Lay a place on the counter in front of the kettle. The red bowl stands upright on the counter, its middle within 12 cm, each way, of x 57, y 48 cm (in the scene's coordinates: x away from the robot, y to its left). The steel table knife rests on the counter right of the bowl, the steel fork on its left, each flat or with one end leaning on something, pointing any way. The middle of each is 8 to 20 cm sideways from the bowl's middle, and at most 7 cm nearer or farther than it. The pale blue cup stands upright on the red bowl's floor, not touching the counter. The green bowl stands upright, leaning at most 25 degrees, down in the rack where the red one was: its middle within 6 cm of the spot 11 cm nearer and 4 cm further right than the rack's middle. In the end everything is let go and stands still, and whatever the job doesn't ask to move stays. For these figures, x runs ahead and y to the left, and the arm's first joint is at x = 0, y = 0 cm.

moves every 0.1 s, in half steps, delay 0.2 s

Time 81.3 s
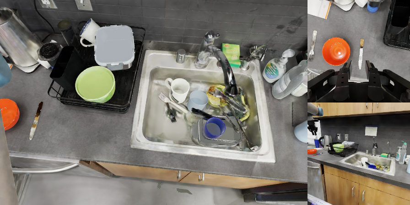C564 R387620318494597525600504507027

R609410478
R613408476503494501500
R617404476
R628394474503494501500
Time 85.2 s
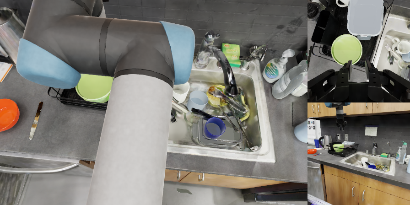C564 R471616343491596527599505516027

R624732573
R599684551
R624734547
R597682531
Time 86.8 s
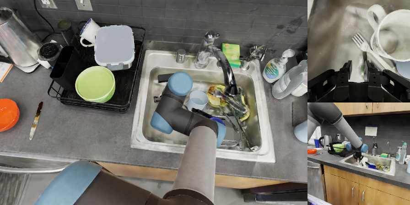C564 R519709348491596527599505516027

R509534485
R505522490
R502516492
R500512493
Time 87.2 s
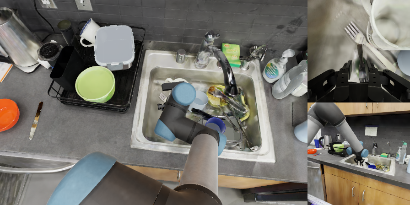C564 R521713346491596527599505516027

R500510496
R500508496
R499504498
hold
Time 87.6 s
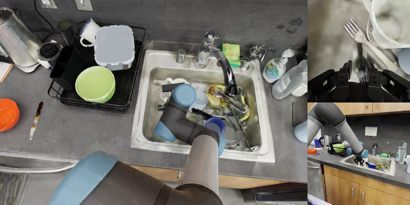C564 R521714346491596526599505516027

hold
hold
hold
R508506502501496494472
R515514502502492489472
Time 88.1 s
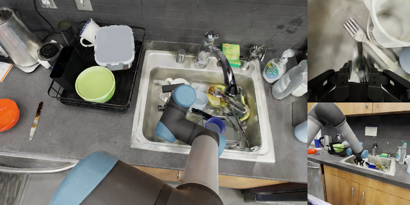C564 R521715345490596526599505516027

R515520502502492489472
R513522501502492492490
R507518500501496494484
R503512501
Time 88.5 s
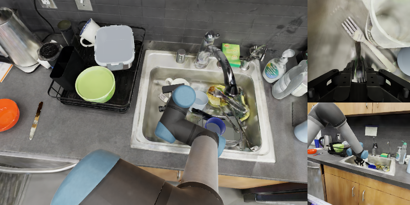C564 R523716346493596527598501519001

R500506500
hold
hold
hold
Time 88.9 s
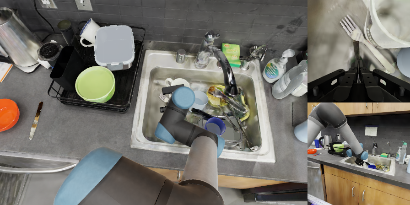C564 R523717346494596527598501520001

R492502505
R486502511
R486502511
R484500515
R484498515
R485498517
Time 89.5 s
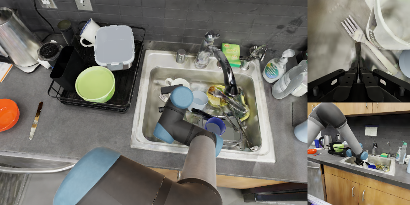C564 R521718347494596527598501520001

R485498517
R485498517
R485498517
R486498516
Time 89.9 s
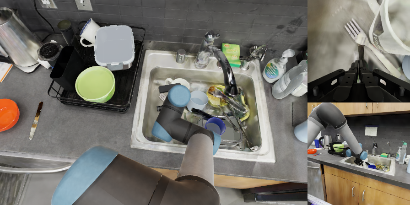C564 R519718348494596527598500520001

R490480511
R494460509
R497462507
R500464504
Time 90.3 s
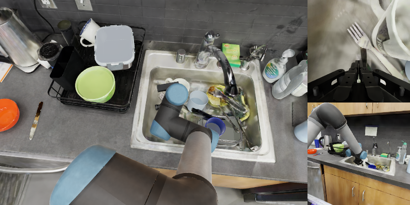C564 R518717349494596526598501520001

R502474506
R502482506
R500500500
hold
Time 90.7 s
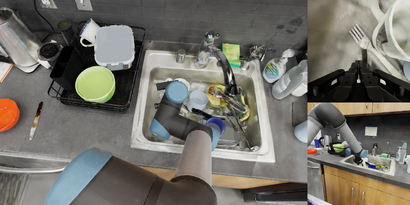C564 R517715349494596526598501520001

hold
hold
hold
hold
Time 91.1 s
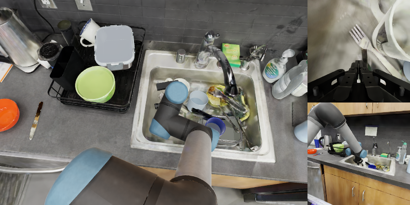C564 R517715349494596527598500520001

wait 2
R510500494
R520504487
R529508482
R535508478
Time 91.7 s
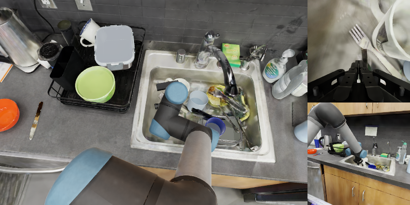C564 R518716349494596527598500520001

R535508480498498501499
R526510486
R518514491
R511512495
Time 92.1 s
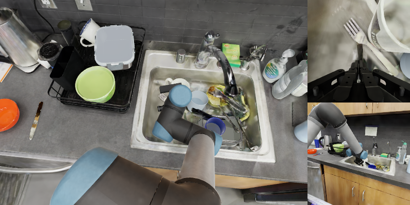C564 R522717347494596526598501520001

R505512497
R503508498
R502504499
hold
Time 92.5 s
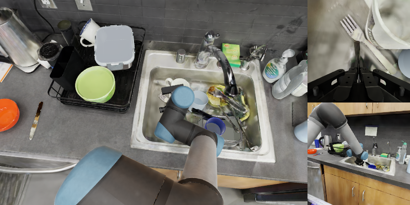C564 R523718346494596526598501521001

R502502499
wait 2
R496502505
R489502509
R485500514
R480500517
R478498518
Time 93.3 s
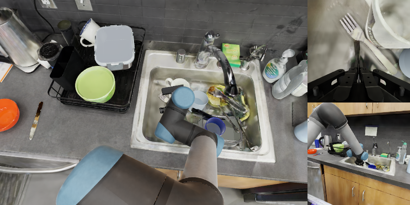C564 R522719346493596526598501521001

R478498518
R482498516
R484498515
R484498515
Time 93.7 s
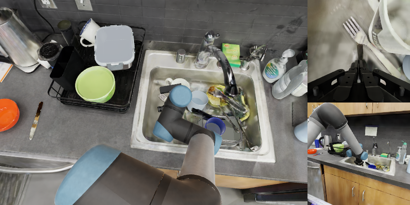C564 R520719348493596526598501521001

R485500514
R489480512
R492460510
R494460506
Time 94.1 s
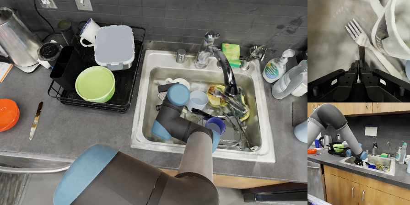C564 R518719349493596526598501521001

R497464507
R497474507
R498482508
R500500500
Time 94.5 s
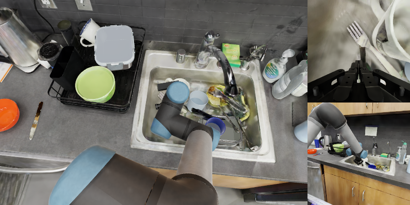C564 R518717349493597525598502521001

R500500500500500500499
hold
hold
hold
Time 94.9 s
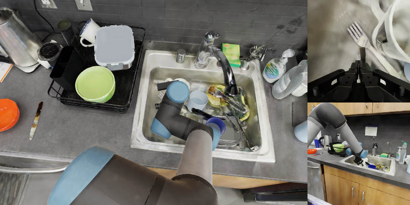C564 R518717349493596525598502521001

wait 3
R504500495496498498534
R509502487491494496534
R513504483488492496534
R516504480487492494534
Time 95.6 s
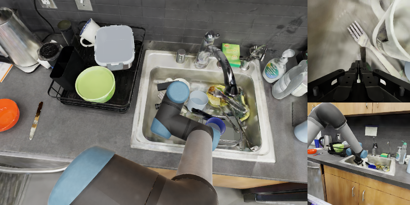C564 R518717349493597524598502521001

R514502484488494496523
R515502486490494495508
R513500487490494495500
R513500487490494495500
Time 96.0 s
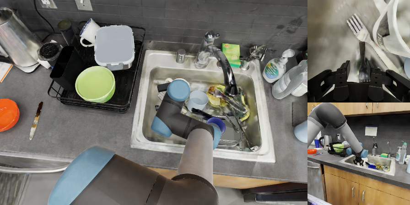C564 R519718346494598518597502524035

R513500487490494495500
R511500488491494496500
R512500490491494496500
R511502491492494495500
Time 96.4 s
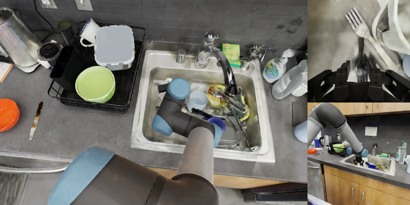C564 R521718344495599514596501526034

R510502494493496497500
R507504496
R505504497
R503506498
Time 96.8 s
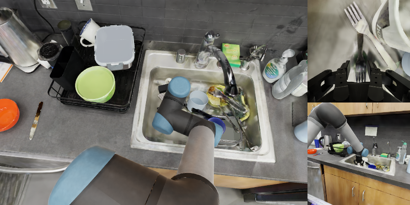C564 R522719343496599510596501528034

R503506498
R504508500
R504508500
R503508498
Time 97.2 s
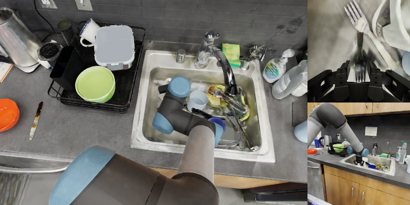C564 R522719343496599510596501528034

R503510498
R503510498
R503510498
R502510496
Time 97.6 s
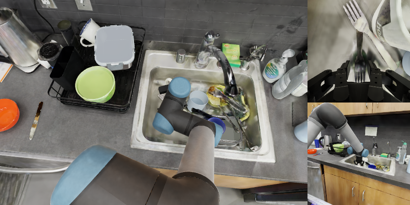C564 R522720343496599510596501529034

R502510496
R501508497
R501506497
R502506499
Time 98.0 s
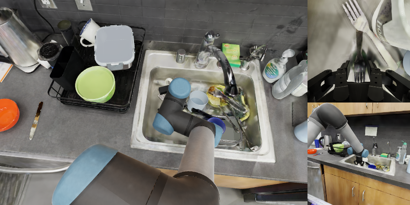C564 R522721343496599510596501529034

R502504499
hold
hold
hold
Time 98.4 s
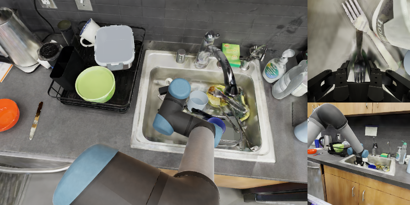C564 R523721343497599510596500529034

hold
hold
R500504500
R500506500
R500506500
R500504500
R500504500
R499504498
R500504500
R500504500
R499504498
R499504498
R499504498
R500502500
R500500500
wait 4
R499498498
R499494498
R499494498
R500496500
R500496500
R500496500
R500496500
R500496500
R500496500
R500496500
R500496500500500500465
R500496500500500500465
R500496500500500500465
R500496500
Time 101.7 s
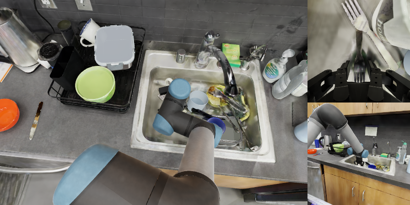C564 R523721343497599510596500529034

R500500500
R500500500500500500505
R500500500500500500505
R500500500500500500505
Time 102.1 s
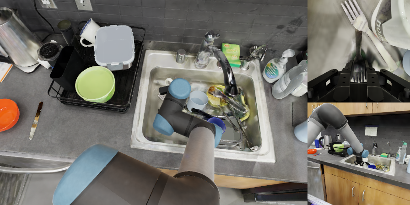C564 R523721343497599510596500529019

R498496501500500500505
R497492502500500500505
R495492503
R492492505
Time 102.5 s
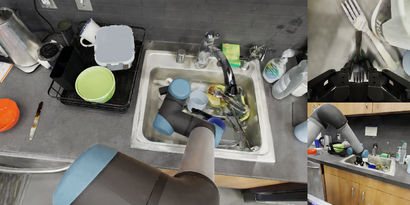C564 R523721343497599510596500529024

R491492508
R489492509
R488492510
R489494509
R489494509
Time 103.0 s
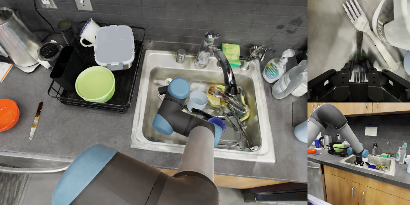C564 R522721343497599510596500528024

R492494510
R492496510
R492496510
R492496510
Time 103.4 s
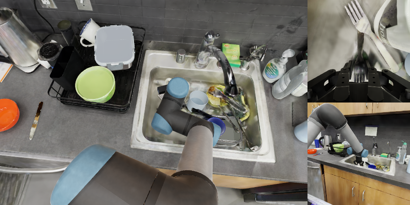C564 R521721344497599510596500528024

R489496509
R489496509
R489496509
R491496508
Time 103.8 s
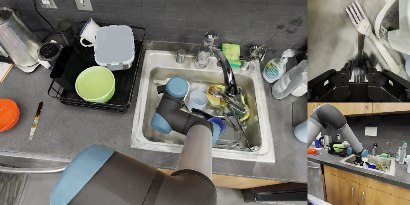C564 R520721344497599510596500528024

R492496510
R494496509
R494496506
R496496505
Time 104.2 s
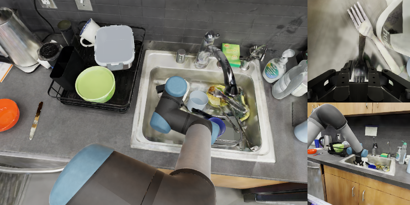C564 R519721345497599510596500528024

R496496505
R498496504
R498496504
hold
hold
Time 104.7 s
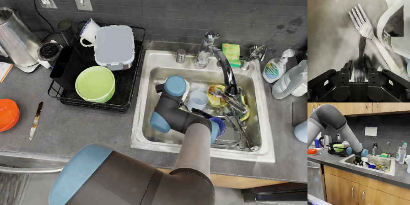C564 R519720345497599510596500528024

hold
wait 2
R502500499500500500475
R502500499500500500475
R502500499500500500475
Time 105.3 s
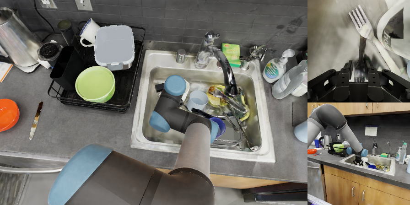C564 R519720346497599510596500529024

hold
R502500499500500500486
hold
hold
